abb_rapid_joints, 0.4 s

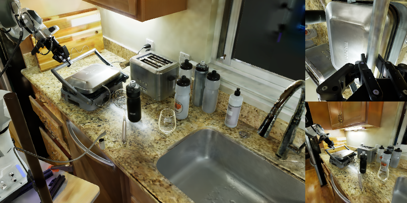R joints 26 29 4 -94 -40 102 50, 600 168 197, 8 -65 -76, 8 76 -64, 21. Camera -360 -796 830, 74 35 -57, 43 -90 0
MoveAbsJ [26.3,29.4,4.0,-94.2,-39.8,101.7,49.5], vmax, fine, tool0;
g_MoveTo 21.4;

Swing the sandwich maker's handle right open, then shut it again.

MoveAbsJ [28.9,33.6,3.2,-89.9,-43.1,95.6,51.7], vmax, fine, tool0;
g_MoveTo 0.0;
